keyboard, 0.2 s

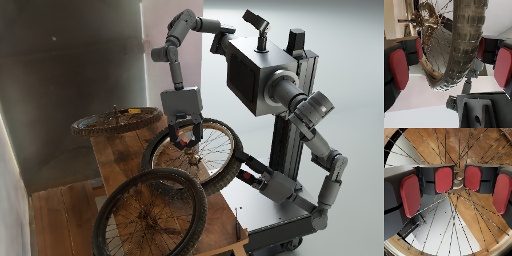R -7 1139 1497, 17 95 -27, -93 24 26, 3. L 198 1186 1455, -85 -37 37, 23 -90 -37, 106. Camera 1285, 0 56 83, 100 0 0

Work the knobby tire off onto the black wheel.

R> x3 L> d1 f2 w1
